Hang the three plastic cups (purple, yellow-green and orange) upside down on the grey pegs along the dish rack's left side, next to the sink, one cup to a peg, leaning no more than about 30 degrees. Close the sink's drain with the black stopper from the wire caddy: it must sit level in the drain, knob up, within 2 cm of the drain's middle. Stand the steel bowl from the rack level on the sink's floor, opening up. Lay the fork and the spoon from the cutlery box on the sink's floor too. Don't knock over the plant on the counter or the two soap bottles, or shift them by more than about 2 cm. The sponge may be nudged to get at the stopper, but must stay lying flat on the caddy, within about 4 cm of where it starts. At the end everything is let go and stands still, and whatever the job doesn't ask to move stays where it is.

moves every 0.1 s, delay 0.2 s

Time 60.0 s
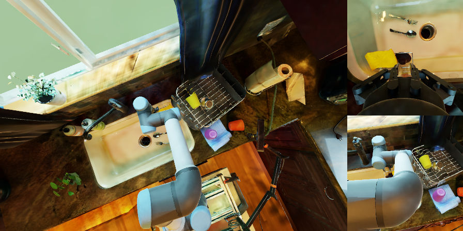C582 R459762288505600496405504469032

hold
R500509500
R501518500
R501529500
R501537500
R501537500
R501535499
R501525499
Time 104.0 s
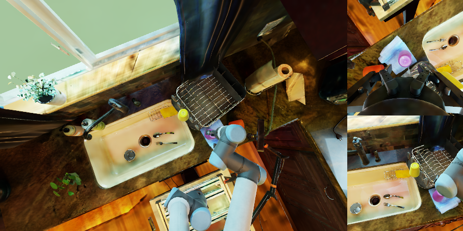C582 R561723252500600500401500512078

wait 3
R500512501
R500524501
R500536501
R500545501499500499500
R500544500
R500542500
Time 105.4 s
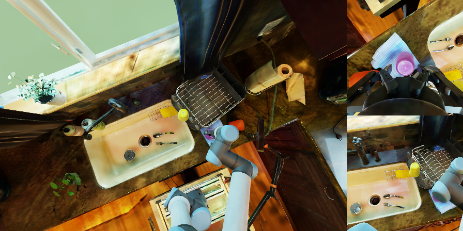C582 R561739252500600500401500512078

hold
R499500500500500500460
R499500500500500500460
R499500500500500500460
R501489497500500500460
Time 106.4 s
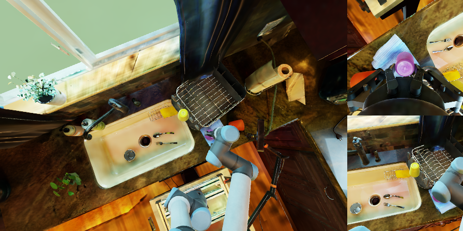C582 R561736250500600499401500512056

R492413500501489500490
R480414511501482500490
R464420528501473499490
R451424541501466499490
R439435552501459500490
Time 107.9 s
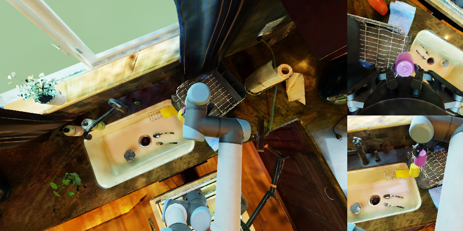C582 R517693286500600500441500419056

R440508552500461500490
R458515537500473501490
R472522525500482501490
R484518515500489500490
R492513508501494500490
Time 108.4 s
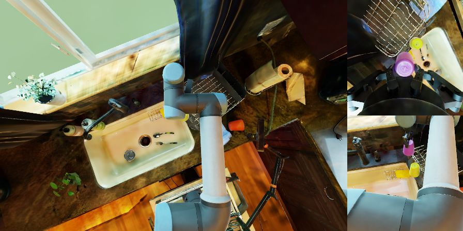C582 R498696303500600500482500402056

R496506505501497500490
R498502503
R500501502
hold
hold
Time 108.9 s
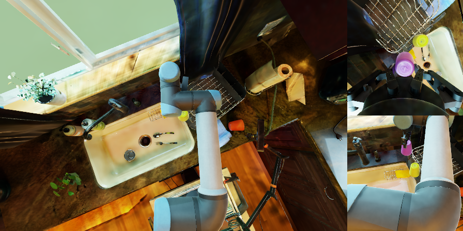C582 R494700306500600500488500401056

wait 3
R501511500
R501521500500500501490
R501533500
R501542500500500503490
R501546501
R502548502
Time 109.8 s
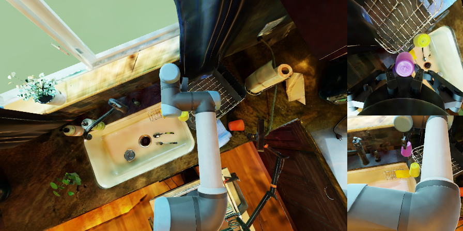C582 R494704306499600500489500401056

R502546502
R503543503
R503539503
R504535503
R503525502
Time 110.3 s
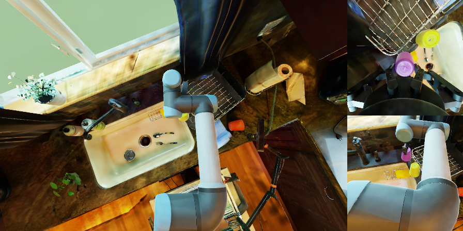C582 R495718307497600500489500401056

R503516501
R502509501500500500514
R501504500500500500512
R501502500500500500512
R500500500500500500512
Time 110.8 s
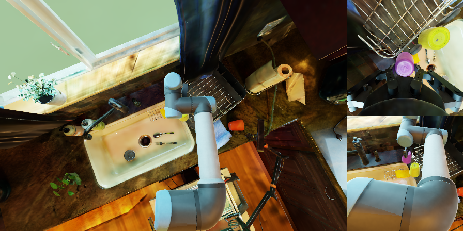C582 R495725307497600500489500401056

R500499500500500500511
hold
hold
hold
hold
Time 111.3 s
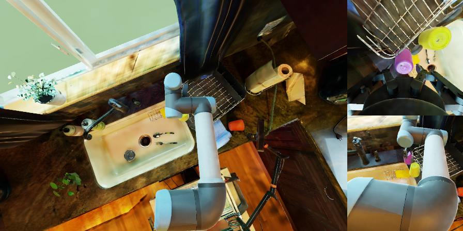C582 R496725307497600500489500401068

hold
R500498501
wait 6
R500488499
R501476499
R508467496
R516460493501499498500
R536466484502498497505
R554474476503496495505
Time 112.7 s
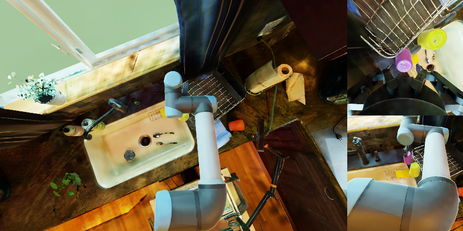C582 R496721307497600500489499401068

R573482467503495494508
R587488459504493492508
R596490455503493491506
R601491452503492491505
R604490451502492490500
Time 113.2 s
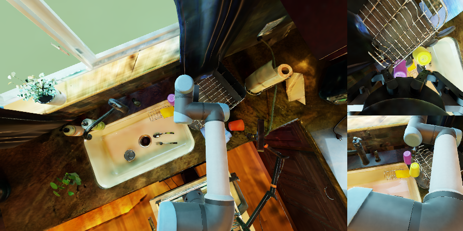C582 R513714300502600502493502400074

R605489450502492490500
R605493449501493490500
R605498449500493489500
R603510450499493489500
R602520450498493489500
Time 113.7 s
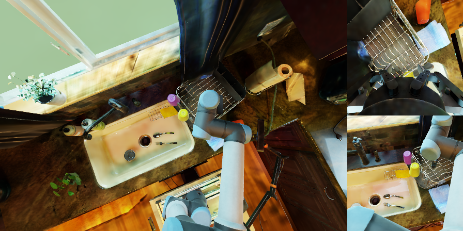C582 R544711286511599505502505400078

R599533452498493490500
R596543453497494490500
R585550458497495491500
R575554463497496492500
R555552473498497495500
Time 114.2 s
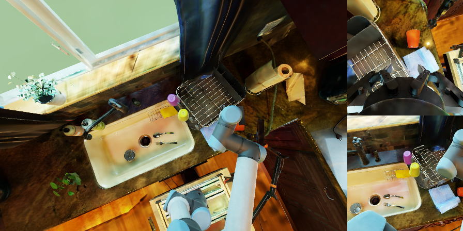C582 R574718273522598505510503401078

R538549481498498497500
R522536488
R512524493
R506514496
R502508497
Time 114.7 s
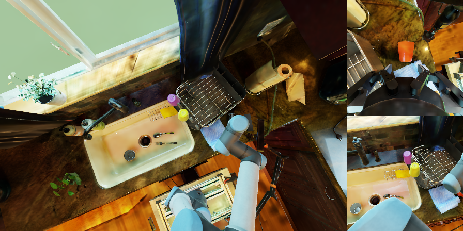C582 R590732265527596504513500401078

R501505498
R500504498
R500503498
R500502499
hold
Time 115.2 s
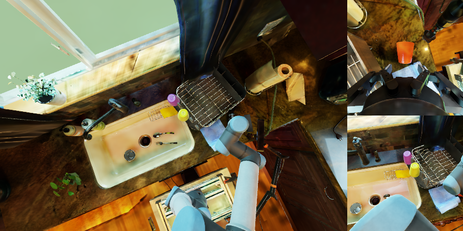C582 R591735265527596503513500401078

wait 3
R504511501
R508523502500501499500
R512535502
R515544503
R515544502
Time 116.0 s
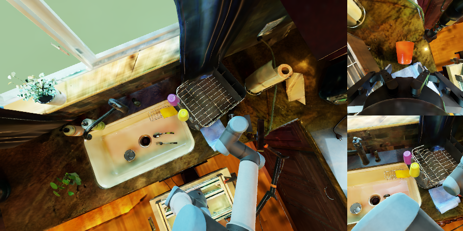C582 R592737265527596503513500401078

R514542502
R510531501
R506520501
R503511500501500499460
R501505500501500499460
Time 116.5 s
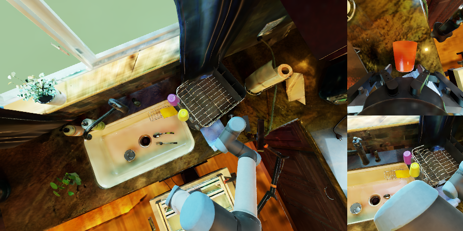C582 R596749265528596503512499401078

R500502500501500500460
hold
R500500500500500500460
R500500500500500500460
R500500500500500500460
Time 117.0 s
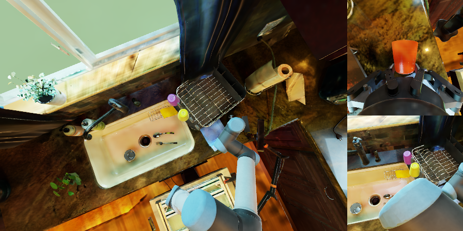C582 R597751265528596504512500401057

R497489501500500500460
R494477502
R489457504
R486438506
R480423508503502500490
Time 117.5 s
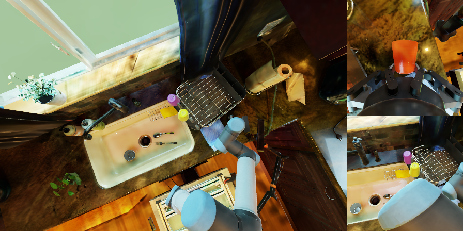C582 R596750265528596503512500401057

R476413508505505500490
R467419506516514500490
R460427503525523500490
R454442499534531501490
R450453497540536502490
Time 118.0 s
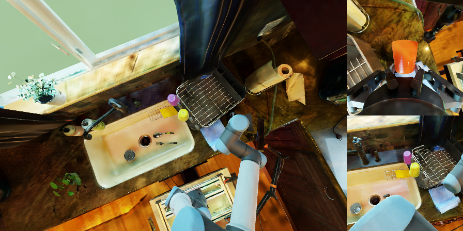C582 R591730267528596506507504400057

R448462495544539505490
R447467494546539508490
R447469493547538512490
R447470492548537516490
R447470492548534520490
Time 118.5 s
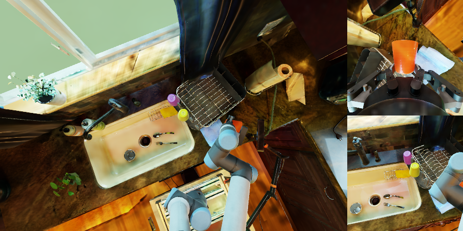C582 R576717266533589533471542414057

R447470492549532523490
R447470492549530525490
R447470491549529527490
R447470491549526530490
R446471491548524532490
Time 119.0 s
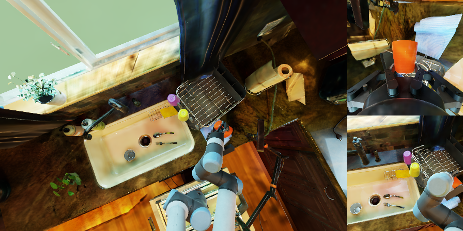C582 R561709264534572561436565459057

R446471490548520535490
R446471490547517537490
R448472490546514539490
R450473490544511539490
R456480491539508535490
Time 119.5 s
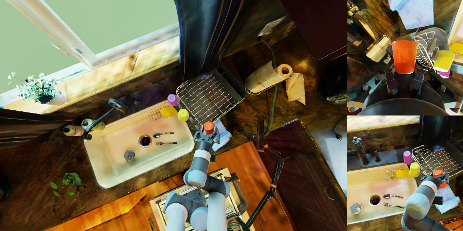C582 R546701262532546583412547508057

R462487492533506531490
R473501494524504522490
R481513496517502515490
R488514497510501509490
R493512498506500505490
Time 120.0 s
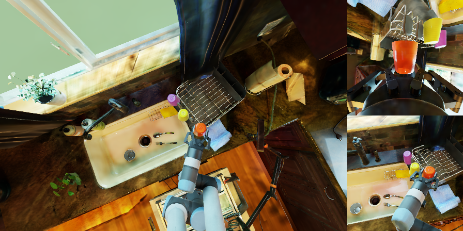C582 R534696259529522593404508528057

R496507499503500503490
R498503500
R498501500
hold
hold
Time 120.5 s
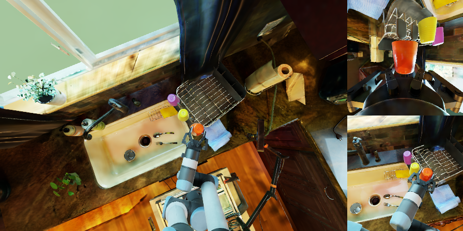C582 R532699259528518594404500529057

hold
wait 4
R502510501
R503520502
R504532503501500499490
R505541504
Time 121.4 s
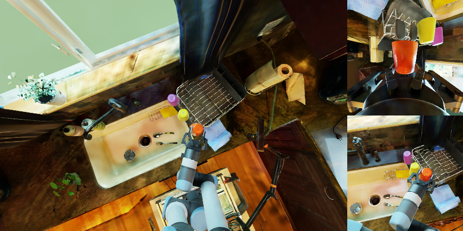C582 R531700259528517594404499528057

R505545504
R505547503
R505545503
R505542503
R505538503
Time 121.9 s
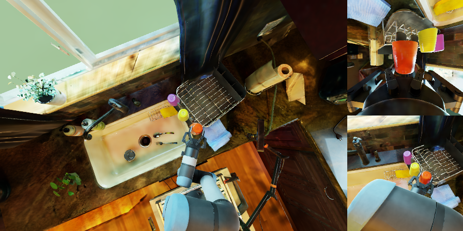C582 R532711260528517595404500528057

R505534503
R504525502
R503517501
R502510500500500499514
R502505500500500499510
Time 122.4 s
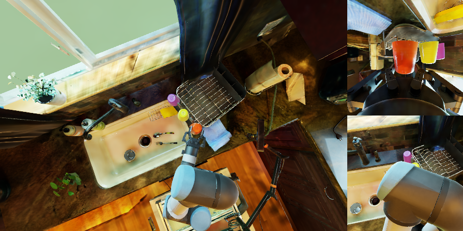C582 R534722261528517595404500528057

R501502500500500499510
R501501500500500500510
R501501500500500500509
hold
hold
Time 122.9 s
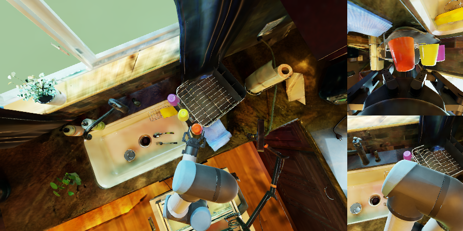C582 R534724261528516595404501528068

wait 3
R497494492
R494487483
R487476470
R481466459
R473458455500500500513
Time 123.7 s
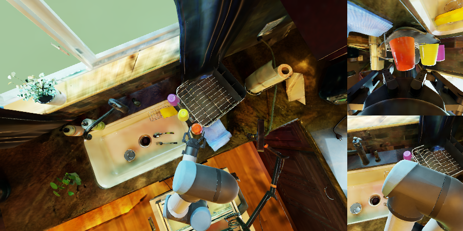C582 R534723259528517595404500528068

R467454453500500500513
R468458459500500500517
R471464466501500500517
R480475476501500500506
R487484485
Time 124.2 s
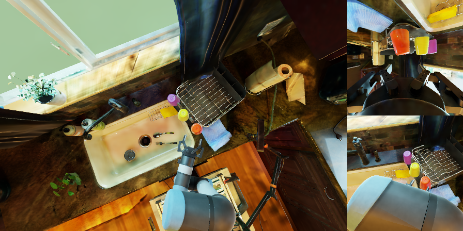C582 R526711247528517595404501528080

R493491491
R496495495
R498498497
R498499498
R499499498
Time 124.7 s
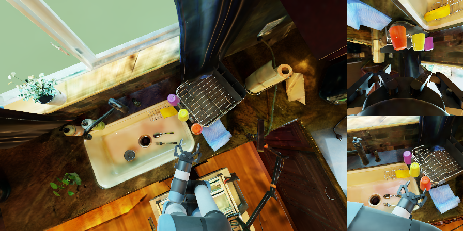C582 R522707243528516595404501528085

hold
hold
hold
hold
hold
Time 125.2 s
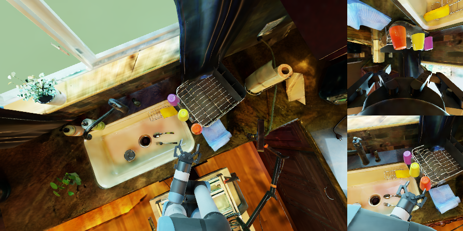C582 R522706242528516595404500528085

hold
hold
hold
hold
hold
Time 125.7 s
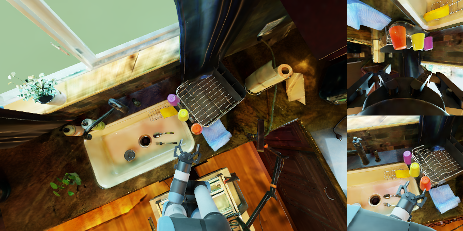C582 R522706242528516595404500528085

hold
hold
hold
hold
hold
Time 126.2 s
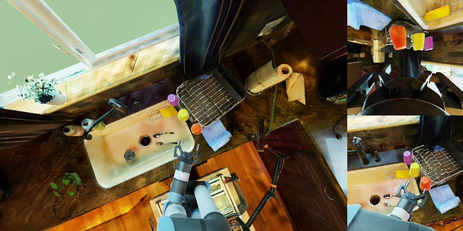C582 R522706242528516595404500528085

done
